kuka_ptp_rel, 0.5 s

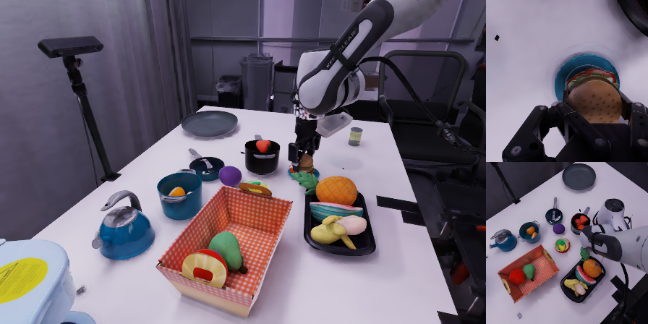R joints -20 42 -7 -107 10 149 -7, 560 -286 36, 0 0 -100, 45 89 0, 65. Camera 505 507 494, 26 -83 -50, -95 -30 -1

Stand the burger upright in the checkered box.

PTP_REL {A1 0.45, A2 -11.38, A3 -0.82, A4 -1.16, A5 -3.46, A6 -10.35, A7 -5.64}
GRIP(25.3)
